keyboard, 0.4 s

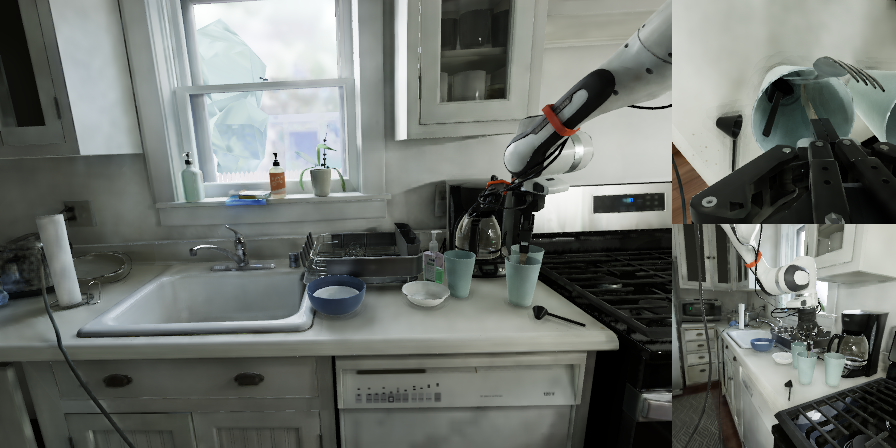R 502 291 889, 5 99 11, 49 -12 86, 2. Camera 452, -1 22 98, 100 4 0

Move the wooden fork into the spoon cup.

> a1 f1 w1 z27
